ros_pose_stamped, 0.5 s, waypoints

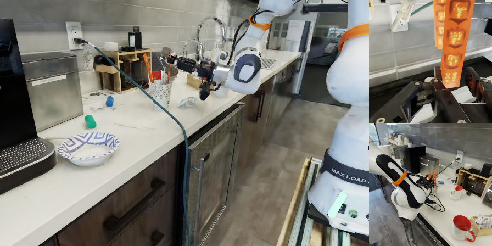R 621 -122 208, 84 48 24, -49 87 -4, 36. Camera 84 636 343, 48 -79 -39, -84 -54 5
pose: {position: {x: 0.6207, y: -0.1222, z: 0.2080}, orientation: {x: -0.172, y: 0.592, z: 0.186, w: 0.765}}
gripper: {position: 0.0364}

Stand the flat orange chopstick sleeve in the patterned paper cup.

pose: {position: {x: 0.5805, y: -0.1444, z: 0.2257}, orientation: {x: -0.174, y: 0.587, z: 0.190, w: 0.768}}
gripper: {position: 0.0548}
